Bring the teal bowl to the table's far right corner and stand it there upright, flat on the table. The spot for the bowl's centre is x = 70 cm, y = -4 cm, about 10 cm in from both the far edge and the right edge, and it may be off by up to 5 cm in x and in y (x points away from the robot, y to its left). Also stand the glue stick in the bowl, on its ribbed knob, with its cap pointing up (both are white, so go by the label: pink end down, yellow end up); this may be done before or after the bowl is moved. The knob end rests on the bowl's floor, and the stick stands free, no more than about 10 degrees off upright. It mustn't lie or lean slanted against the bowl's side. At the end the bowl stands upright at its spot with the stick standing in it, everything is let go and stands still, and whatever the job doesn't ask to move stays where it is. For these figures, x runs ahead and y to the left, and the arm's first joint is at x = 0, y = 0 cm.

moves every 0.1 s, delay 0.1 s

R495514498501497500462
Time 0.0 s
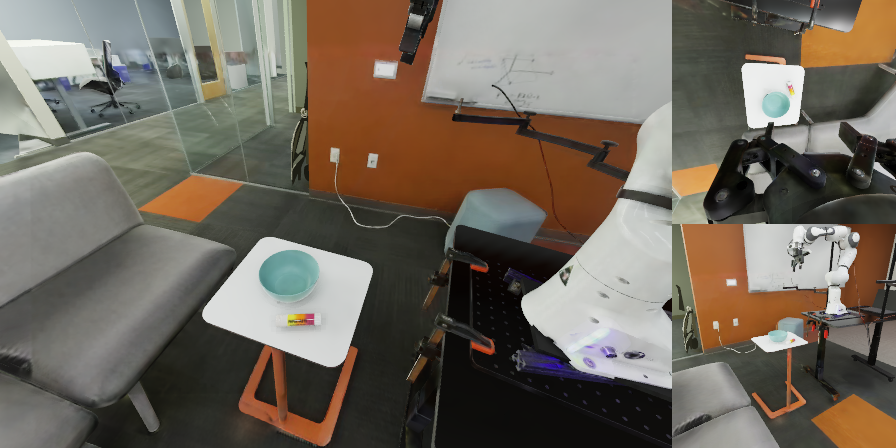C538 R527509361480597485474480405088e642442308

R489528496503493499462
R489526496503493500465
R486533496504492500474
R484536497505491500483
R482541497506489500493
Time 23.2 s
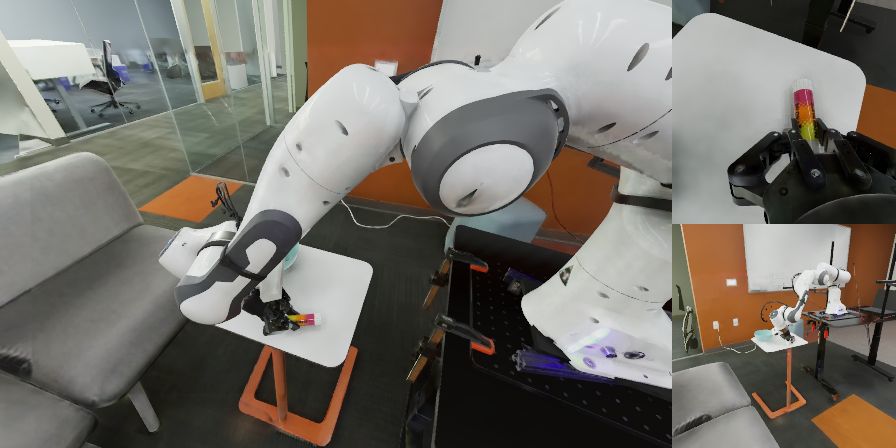C538 R484650337562578505509499400029e533519319

R499480502
R499462502
R500443500
R502445497
R507454495
R512466494499501497490
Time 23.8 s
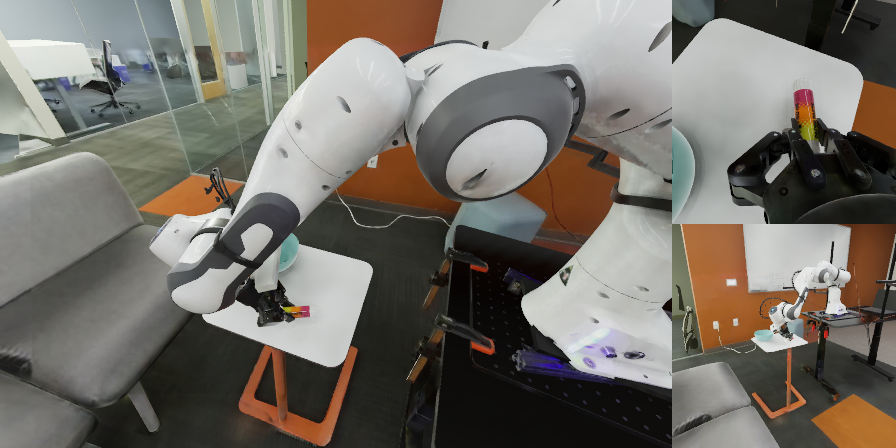C538 R480643339559580507510501400029e533514318

R515477494499501496490
R515481495499501496490
R513482495499501497490
R511482496
R508485497
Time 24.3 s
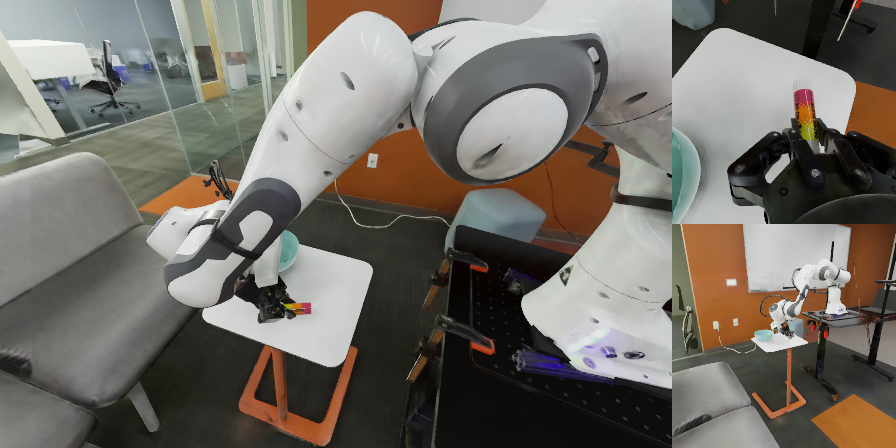C538 R482639338560579506509501400029e534509318

R505490498
R503496498
R501501499
R500504499
R498505499
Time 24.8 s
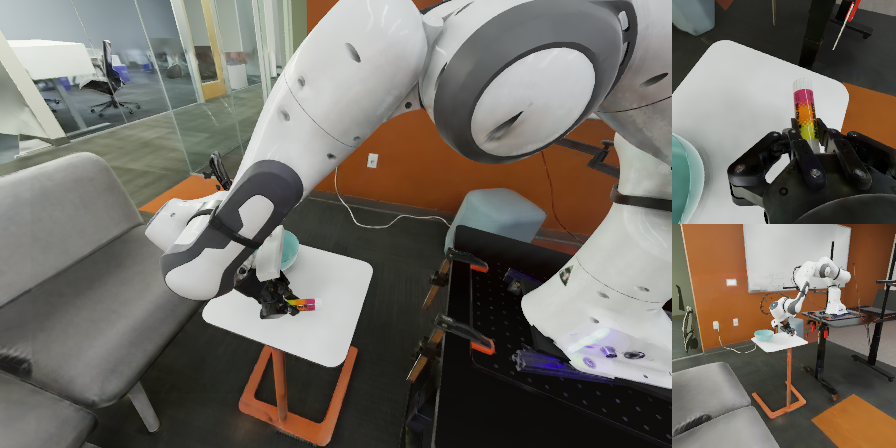C538 R484635338562578505509500400029e534505318

R497504500
R496504500
R496504500
R496504500
R496504500
R496504500
R493495505498498507490
R491485511496497513490
R492474516494496519490
R497461519492496521490
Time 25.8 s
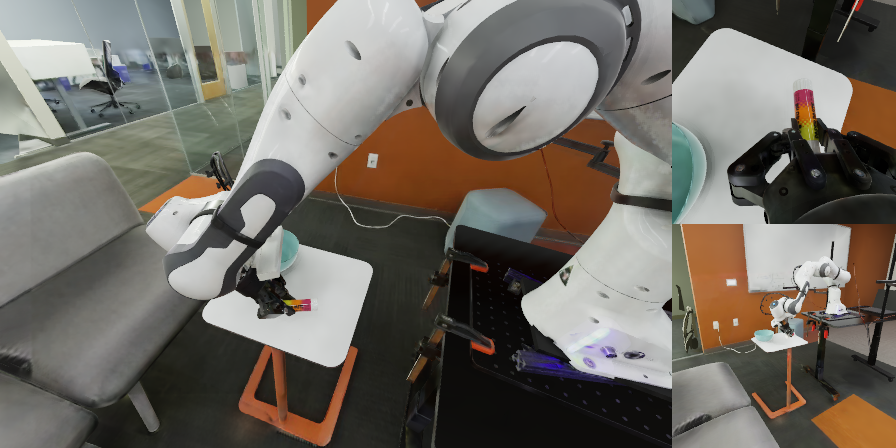C538 R480636339555583506512499401029e535502318

R502453520491496523490
R506451518490496523490
R507454515489496523490
R507458514489495524490
R505463516489495524490
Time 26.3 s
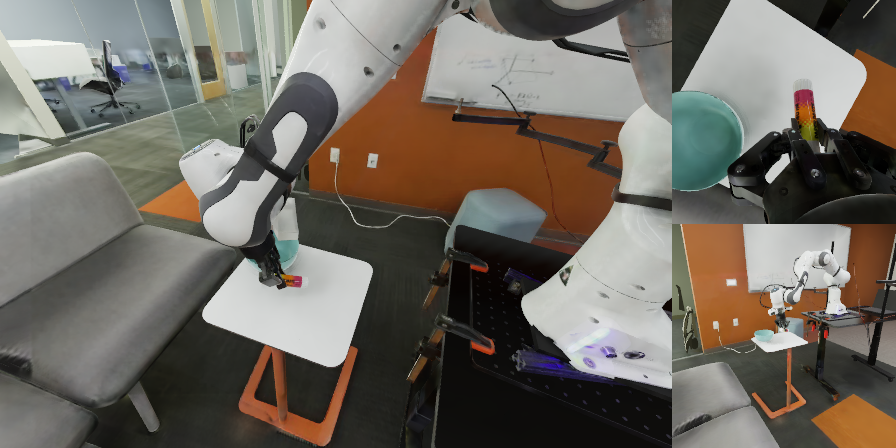C538 R474625349532595502519496402029e542484324

R503467519489495524490
R501472522490495524490
R498475525490495524490
R496480527491495524490
R494484529491495525490
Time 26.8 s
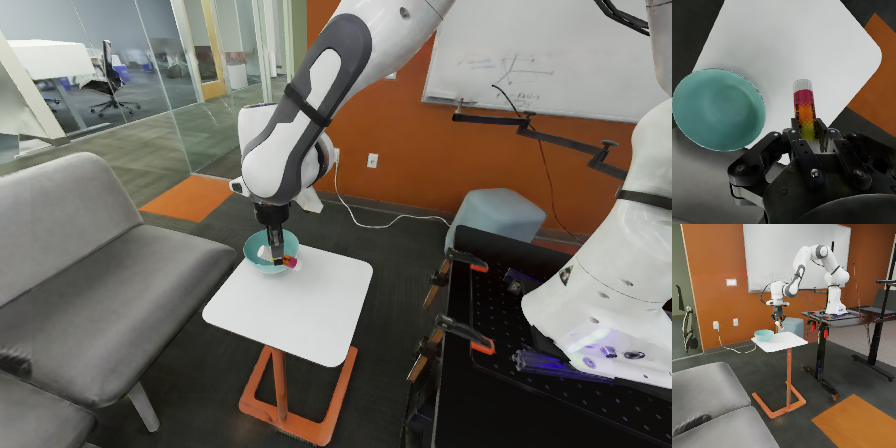C538 R470615360500600490530491405029e552472336

R493487530491495525490
R492489531492495525490
R489491532492495524490
R487494533492495525490
R484499533492495525490
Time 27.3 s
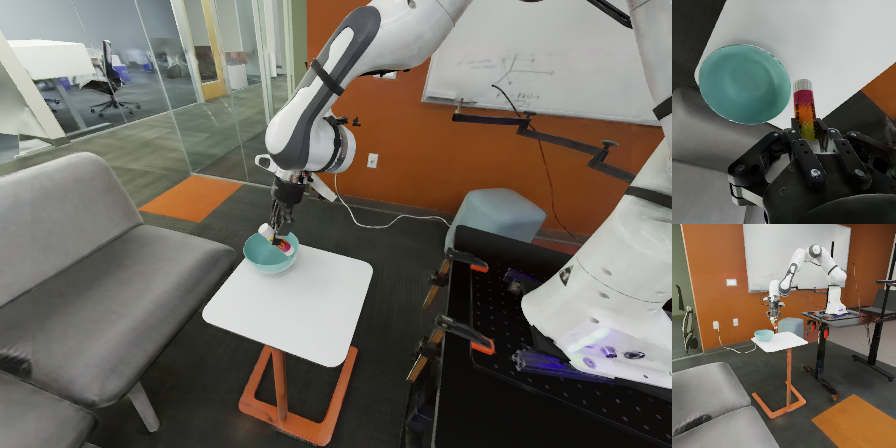C538 R466611373472593478540491409028e562472355

R480502534492496525490
R477510534492496526490
R475516533492496526490
R476524528492496527490
R478529523492497526490
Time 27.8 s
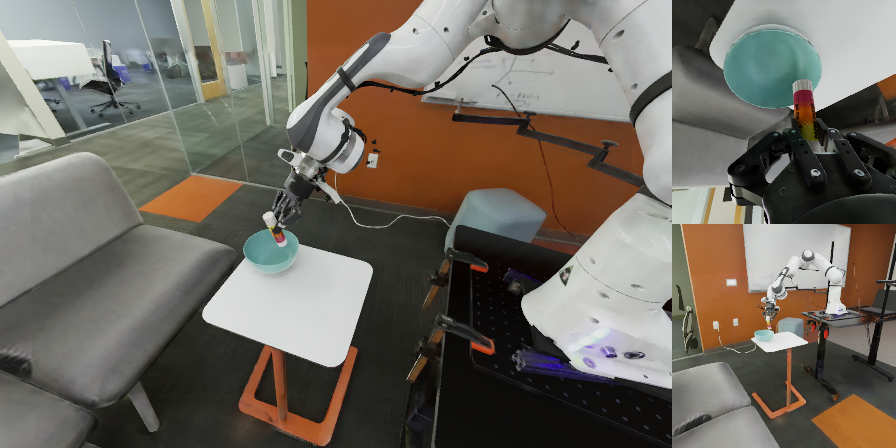C538 R462613385449579466549495413028e575485376

R481523514493498520490
R483521509494500515490
R484517504496500510490
R486512501497499507490
R488510499498499505490
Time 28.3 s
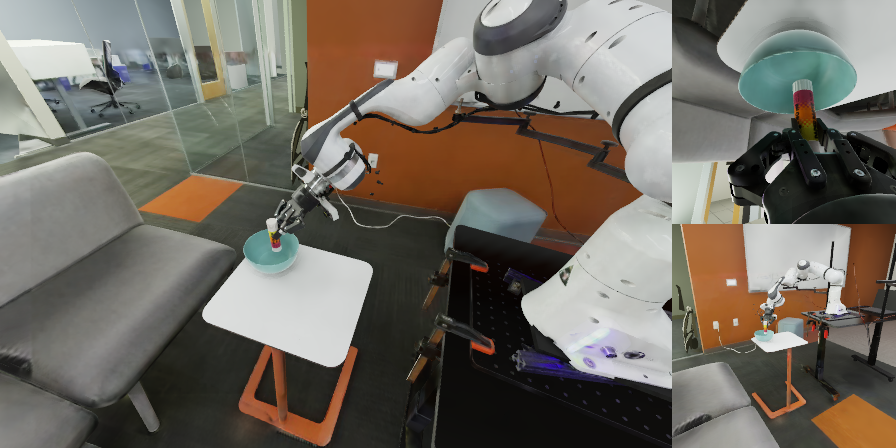C538 R459623391436566461551499414028e582505387

R491507499498498504490
R493507499499498503490
R494506499499498502490
R494507499
R494507499499498502490
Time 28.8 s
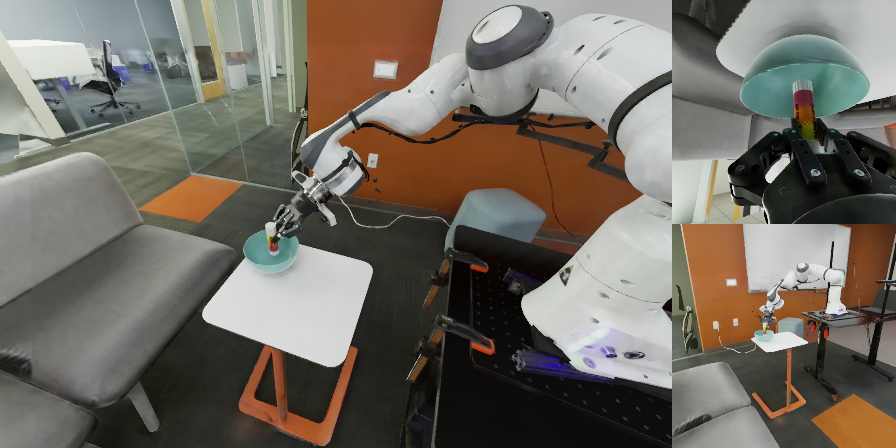C538 R458627391434563460551499414028e582510388

R495506498
R496504498
R497502497
R497500497
R497499497
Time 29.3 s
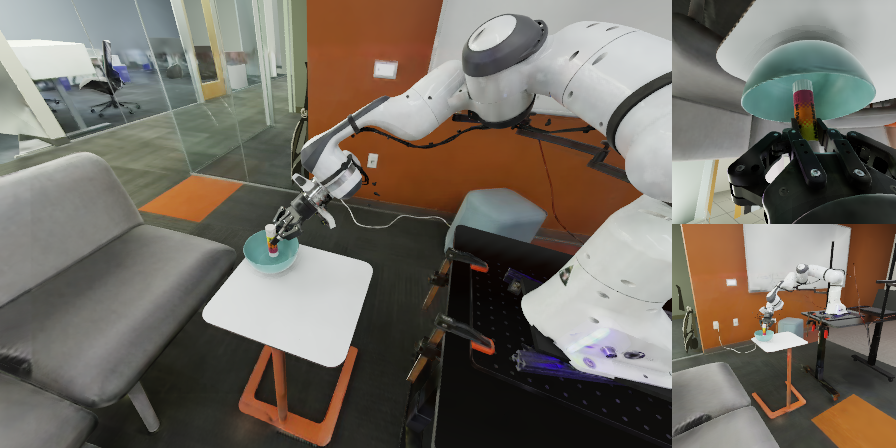C538 R457630392433562460551499414028e582513388

R497498496
R498499497
R499500498
hold
hold
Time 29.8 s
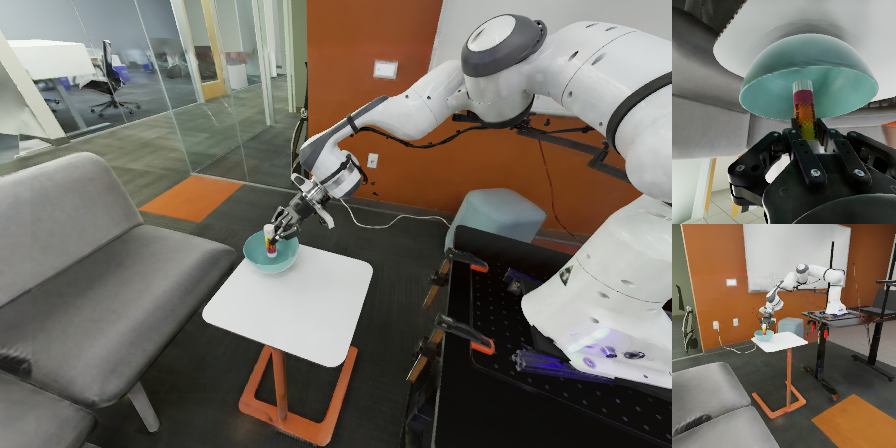C538 R456629391433561458553500415028e581513388

hold
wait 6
R500506500
R500511500
R500515500
R499515500
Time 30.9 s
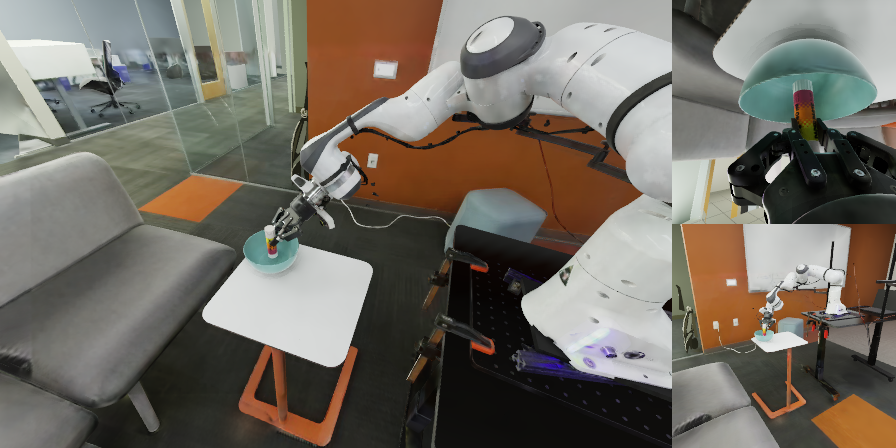C538 R457631391433562458553499415028e581514388

R498514500
R497512500
R497510501
R497510501
R498508501
